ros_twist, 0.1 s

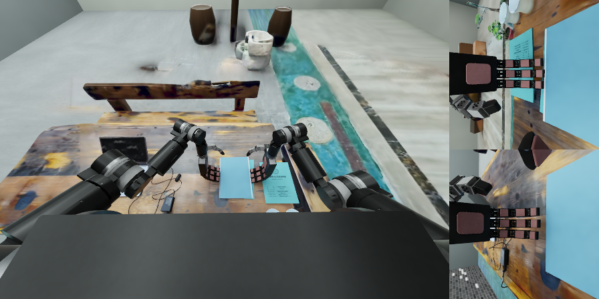R 553 -146 162, 75 32 -58, -66 28 -70, 117, tips -37 85 166, 67 207 224, 66 235 199, 64 254 167. L 555 13 173, 78 -34 -52, 61 27 74, 117, tips -33 -92 164, 57 -217 211, 52 -242 184, 50 -260 152. Base. Camera 112 2 963, 55 0 -84, -1 -100 0

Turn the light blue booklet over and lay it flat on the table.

right_twist: {linear: {x: 0.000, y: 0.044, z: 0.002}, angular: {x: 0.00, y: 0.00, z: 0.00}}
right_gripper: {position: 0.117}
right_thumb: {thumb_x: 0.000, thumb_y: 0.000, thumb_z: 0.000}
right_index: {index_x: 0.000, index_y: 0.000, index_z: 0.000}
right_middle: {middle_x: 0.000, middle_y: 0.000, middle_z: 0.000}
right_ring: {ring_x: 0.000, ring_y: 0.000, ring_z: 0.000}
left_twist: {linear: {x: 0.008, y: 0.018, z: 0.004}, angular: {x: 0.00, y: 0.00, z: 0.00}}
left_gripper: {position: 0.117}
left_thumb: {thumb_x: 0.000, thumb_y: 0.000, thumb_z: 0.000}
left_index: {index_x: 0.000, index_y: 0.000, index_z: 0.000}
left_middle: {middle_x: 0.000, middle_y: 0.000, middle_z: 0.000}
left_ring: {ring_x: 0.000, ring_y: 0.000, ring_z: 0.000}
cmd_vel: {linear: {x: 0.000, y: 0.000}, angular: {z: 0.00}}
